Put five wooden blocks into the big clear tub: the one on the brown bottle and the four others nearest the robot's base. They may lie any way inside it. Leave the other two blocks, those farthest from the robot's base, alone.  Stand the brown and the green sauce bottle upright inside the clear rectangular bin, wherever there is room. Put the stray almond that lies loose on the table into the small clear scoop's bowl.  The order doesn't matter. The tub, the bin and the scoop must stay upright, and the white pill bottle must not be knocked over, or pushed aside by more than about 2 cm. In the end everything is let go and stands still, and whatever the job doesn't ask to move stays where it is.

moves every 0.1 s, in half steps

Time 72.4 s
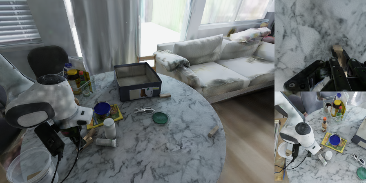C536 R435646341500600500424500565014e381488302

R500502500500500500486
R498502500500500500486
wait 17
R498482498
R498464498
R484420498495510505490
R470378497492520508490
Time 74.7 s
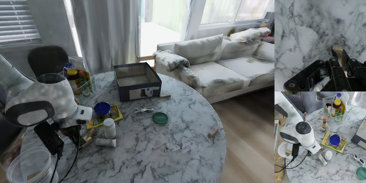C536 R434644342498600499425499567014e379487301

R457340484484542515490
R449318470481560520490
R442316448478572524490
R440322431478578526490
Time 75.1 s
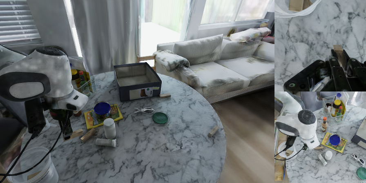C536 R426623341484598493446497584014e366482287

R438336414479582530490
R436348403482584533490
R436362395488584534490
R438372387492584535490
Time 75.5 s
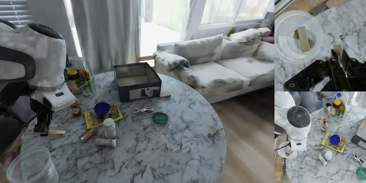C536 R416604329464593495484499599014e354482274

R449404384497574532490
R457434381498562526490
R476480398498544518490
R490514418497532512490
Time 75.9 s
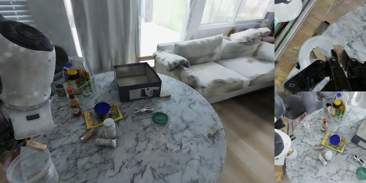C536 R413597314452587508512497599014e347483268

R492518445494518507490
R496510464495510503490
R500500475494504499490
R501496478494504499490
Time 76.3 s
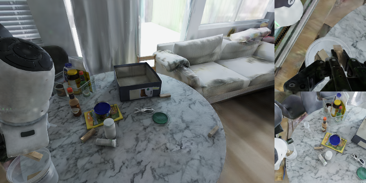C536 R412600311450586510517498599014e348483268

R503492478495504497490
R503492478497504497490
R503492480497502497490
R500492482
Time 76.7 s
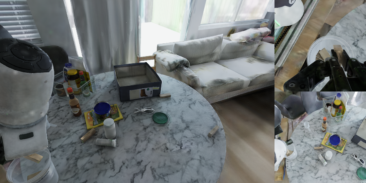C536 R413600310450586510518499598014e347483268

R497492487
R495492493
R493494496
R492496498
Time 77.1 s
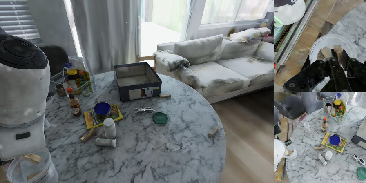C536 R413599309452587510518499598014e346483267

R492498500
R496500501
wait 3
R499522504
R496544507
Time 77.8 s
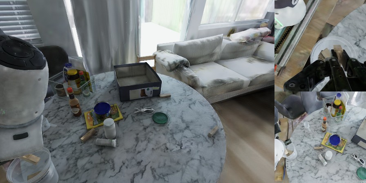C536 R412599308451586509518499598014e346483267

R490578510
R487604513498500500490
R484608515
R484602517
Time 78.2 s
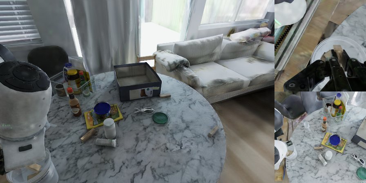C536 R408611308451587507518502598014e350482269

R488580516
R493564515506500499490
R497546514508502500490
R499536514509502498490
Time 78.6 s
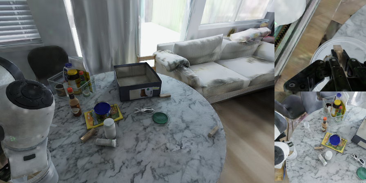C536 R406620308450586506518504598014e355482272

R503524515509500498490
R505518513507500497490
R507514514507500497490
R507512514507500497490
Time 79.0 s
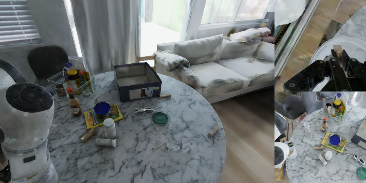C536 R405621308450586506518503598014e356482273

R507512514506500499514
R507512514506500499509
R506512512506500499509
R505508507
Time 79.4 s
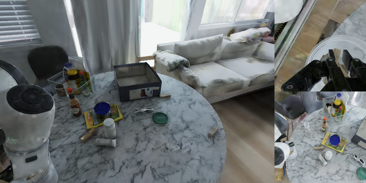C536 R406622310451587508518501598022e357482273

R503504503
R502502502
hold
hold
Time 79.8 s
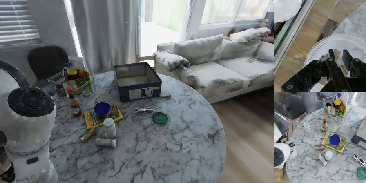C536 R406623310451586509518500598022e357482274

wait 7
R507474497
R513450497
R520410494
R525378489
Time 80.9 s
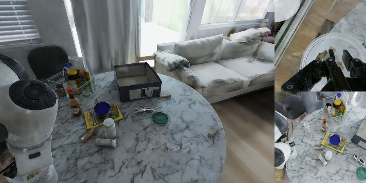C536 R409617312450586510517498598022e356482272

R530382495496500499500
R533400501495496497500
R536448523490476490500
R539488544488458483500
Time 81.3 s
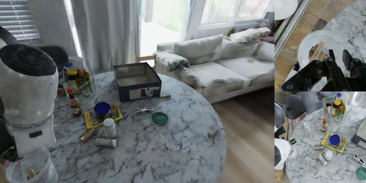C536 R415603315453588511513495599022e351482269

R541520561487436476522
R549540571490422471522
R558552571493414468519
R560556569497412467510
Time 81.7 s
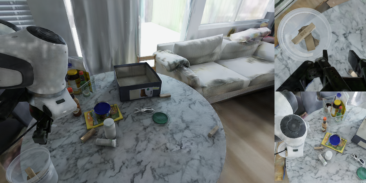C536 R421607328467594496476496597044e357482275

R562558568503410468500
R562558568507410469500
R560560567511410470500
R558562569515410473500
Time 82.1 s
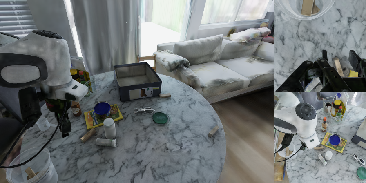C536 R430615340486599493437497577045e363482283

R554570568516414475500
R550576567517418479500
R539580552512438484500
R528582539506458491500
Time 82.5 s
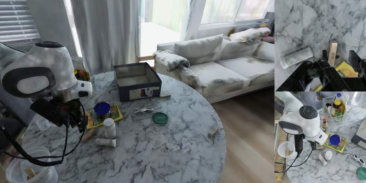C536 R437625350499600499413499549045e370483291

R517560524503476497500
R511536515500488498500
R508514510500492500500
R505502507
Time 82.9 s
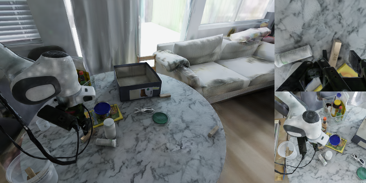C536 R438631352500600499410500543045e375485297

R501500506
R499500504
hold
hold
